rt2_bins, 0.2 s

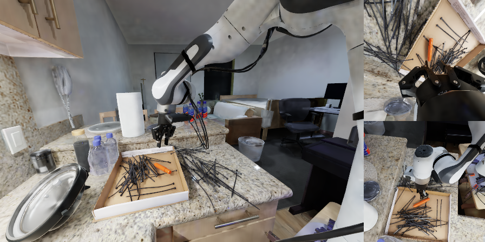R 579 252 149, 8 15 -99, -37 92 11, 42. Camera 7 420 416, 87 -43 -25, -45 -89 -3

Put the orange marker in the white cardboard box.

1 128 128 128 128 128 128 134
